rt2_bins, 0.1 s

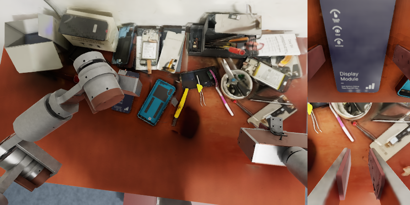R 411 -188 142, 35 0 -94, 0 -100 0, 20. L 509 235 26, 1 1 -100, -14 -99 -1, 84. Camera 399 61 661, 11 9 -99, 9 -99 -8

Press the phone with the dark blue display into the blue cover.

0 128 128 128 128 128 128 198 128 128 127 128 128 128 0
